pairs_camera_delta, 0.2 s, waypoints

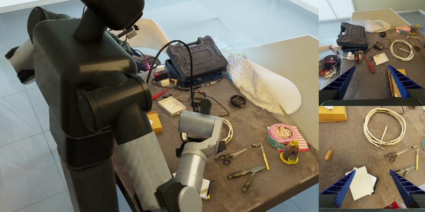R 146 177 1238, 7 37 93, 98 -17 0, 103. L -75 -192 1483, 78 30 55, 28 62 -73, 103. Camera 1019, 0 -77 -63

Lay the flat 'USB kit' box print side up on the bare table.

R: position x=-17 y=+44 z=-35 rotation rx=-13.5 ry=-12.2 rz=-7.2
